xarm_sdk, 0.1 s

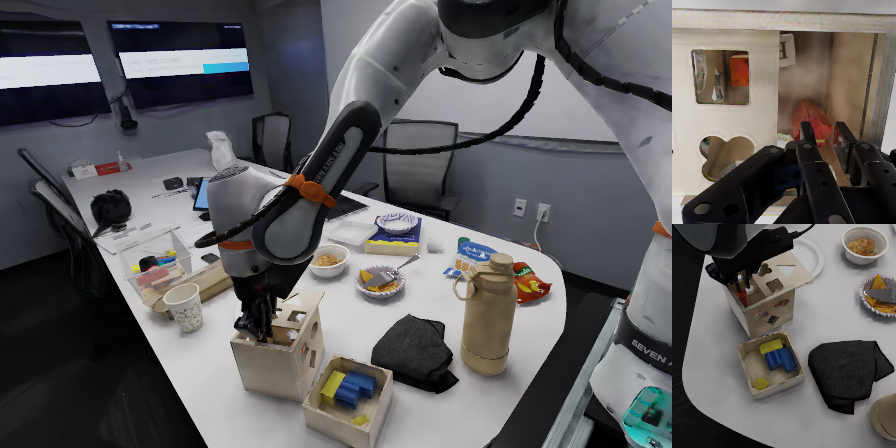R 539 323 131, 0 2 -100, -54 84 2, 20. Camera 32 516 603, 71 -57 -42, -66 -75 -10
arm.set_servo_cartesian([539.2, 322.6, 131.1, 179.0, 0.4, -147.3])
arm.set_gripper_position(201)

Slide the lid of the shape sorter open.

arm.set_servo_cartesian([549.4, 316.4, 126.0, 180.0, 0.0, -147.1])
